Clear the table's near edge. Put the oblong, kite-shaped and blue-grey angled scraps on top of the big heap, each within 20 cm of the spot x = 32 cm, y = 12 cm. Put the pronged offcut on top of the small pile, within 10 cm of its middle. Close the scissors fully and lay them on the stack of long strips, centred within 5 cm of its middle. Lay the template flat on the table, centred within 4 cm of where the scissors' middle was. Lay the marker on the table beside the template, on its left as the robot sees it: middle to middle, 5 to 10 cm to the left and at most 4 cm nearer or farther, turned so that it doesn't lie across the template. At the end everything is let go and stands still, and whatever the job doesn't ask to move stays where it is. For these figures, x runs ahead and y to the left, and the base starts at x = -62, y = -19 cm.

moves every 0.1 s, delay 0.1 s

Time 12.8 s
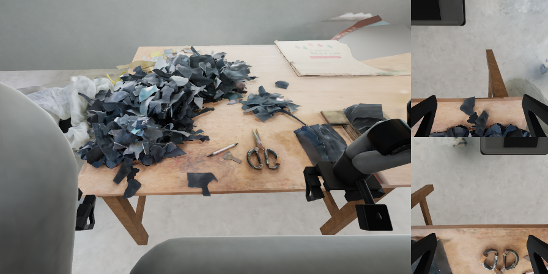C547 R569615308500600499400500500089e616520255 L425615292500600500400500499089e414507235

B519500500
B519500500
B519500500
B519500500
B519500500
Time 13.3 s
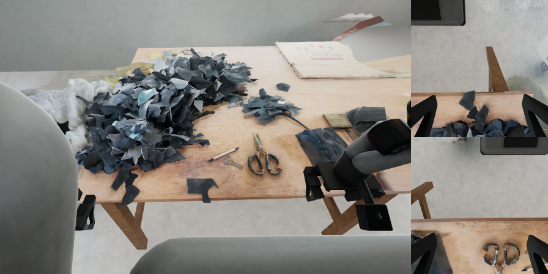C546 R571610306500600499400500501089e618514252 L428609290500600500400500499089e416502234

B519500500
B519500500
B519500500
B519500500
B519500500
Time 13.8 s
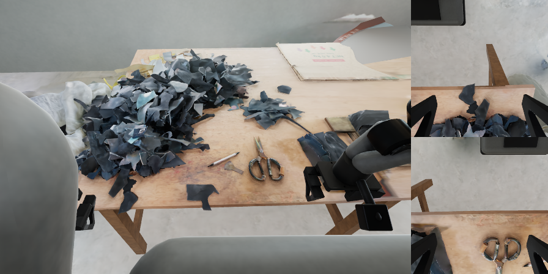C546 R572611309500600499400500500089e620516256 L429611293500600500400500498089e418503236

B519500500
B519499500
B519499500
B519499500
B519500500
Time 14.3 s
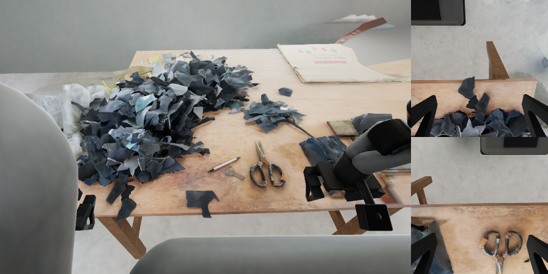C546 R572611312500600499400500500089e620515259 L429610295500600500400500498089e418503239

B519500500
B519500500
B520500500
B520500500
B520500500
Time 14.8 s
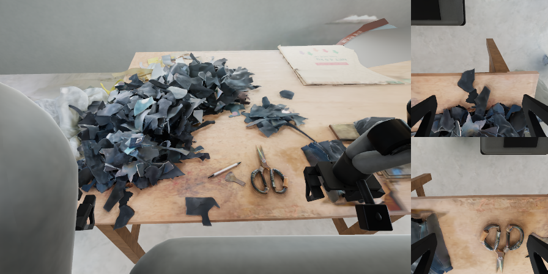C546 R571612309500600499400500500089e619516256 L428612292500600500400500498089e417504236

B519499500
B519499500
B519499500
B519500501
B519500500
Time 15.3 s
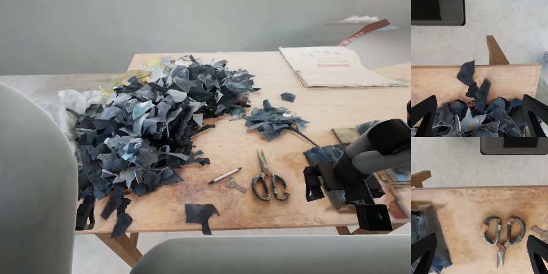C547 R573612307500600499400500500089e620516254 L430612290500600500400500498089e419504233

B519500500
B519500500
B519500500
B519500500
B519499500
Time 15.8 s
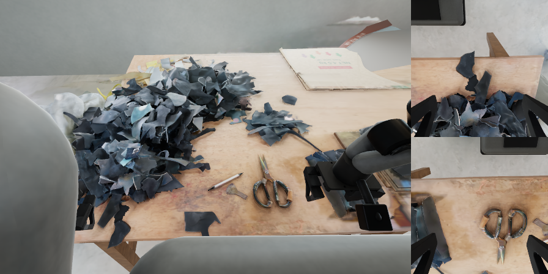C546 R571611309500600499400500501089e618515256 L428610294500600500400500499089e416503238

B519499500
B519499500
B519500500
B519500500
B519500500
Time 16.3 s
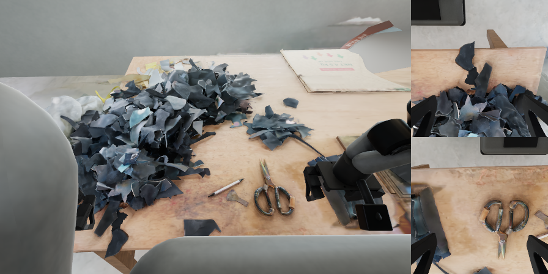C545 R572610309500600499400500500089e620515256 L429610293500600500400500499089e418502236

B519500500
B519500500
B519499500
B519499500
B519499500
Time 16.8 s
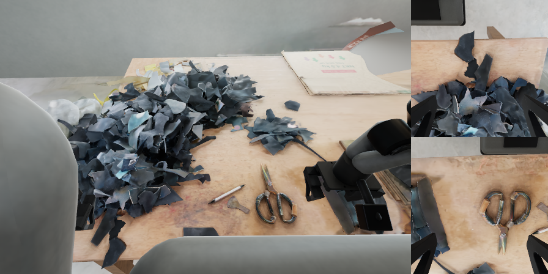C546 R571611308500600499400500500089e619516255 L428611292500600500400500499089e417504235

B519500500
B519500500
B519500500
B519500500
B519500500
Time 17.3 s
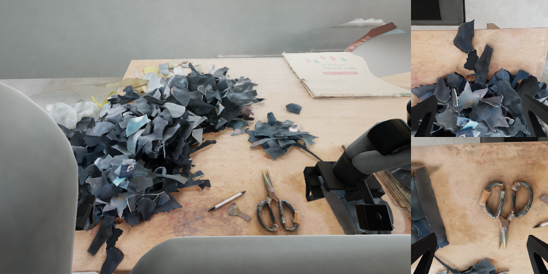C547 R572612308500600499400500499089e620516256 L429612290500600500400500497089e418504234

B514500500
B510500500
B505500500
hold
hold
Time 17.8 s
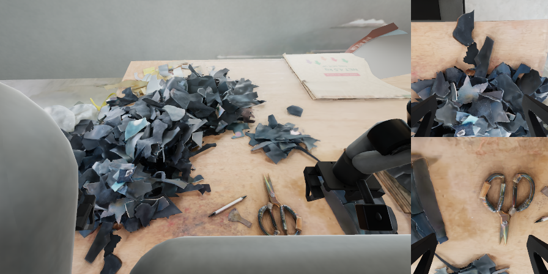C546 R573614305500600499400500500089e620518252 L429613289500600500400500499089e418506232

hold
L504511496
L507524493
L510534489499501500492
L510535491499501500492
L508532492499500500495
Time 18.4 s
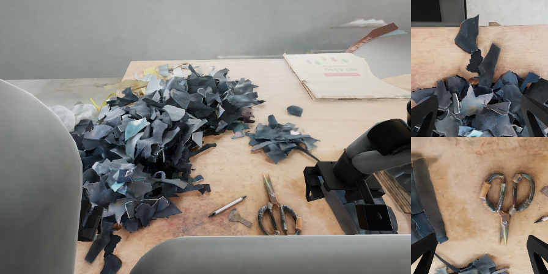C546 R573614305500600499400500500089e620518252 L432623286501600500400501499084e417509236

L508532491499500500495
L508531492500500501495
L508529492
L506520494
L504516495500501500495
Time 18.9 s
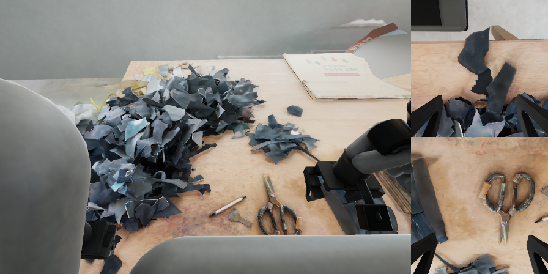C546 R573614305500600499400500500089e620518252 L436638283501600499400501499076e414516242

L503514496500500500495
L503513496
L502510497
L501508498
L501507497
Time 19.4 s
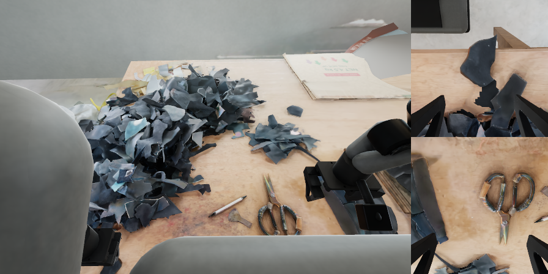C546 R573614305500600499400500500089e620518252 L438643281501600499400501499072e413520245

L501506498
L501505498
L500505498
L500505498
L500504499
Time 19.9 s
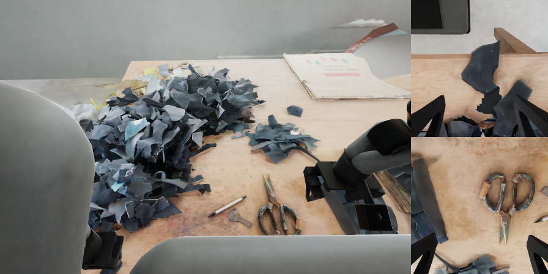C546 R573614305500600499400500500089e620518252 L438647280501600499400501499072e412522246

hold
hold
hold
hold
hold
hold
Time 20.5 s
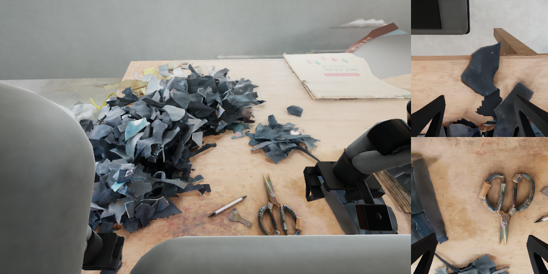C546 R573614305500600499400500500089e620518252 L439648280501600499400501499072e412523247

hold
L500507500
L501514500
L502511499
L502509500
L501509502
L501509501
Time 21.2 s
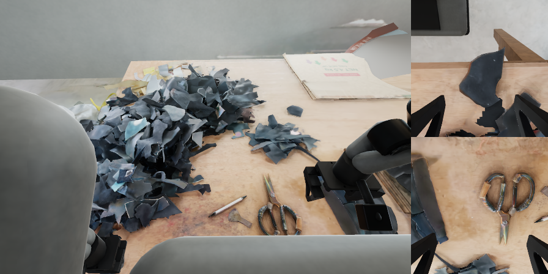C546 R573614305500600499400500500089e620518252 L439653280501600499400500499072e412527249

L502507501
L500506502
L500505502
L500502503
L500501504
